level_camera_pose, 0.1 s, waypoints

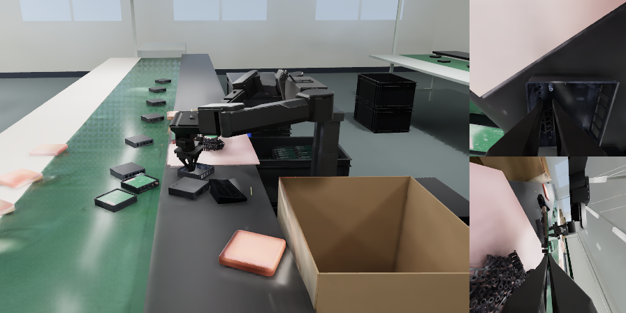R -84 532 1872, -5 18 -98, -29 -94 -15, 2. L -178 631 1594, 9 98 15, 89 -1 -46, 16. Camera 650, 0 34 94, 100 0 0
R479633718495518402471406485002 L455658648509598515589499454016

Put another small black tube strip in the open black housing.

R479633718495517402471406485000 L456658648509598515589499454028
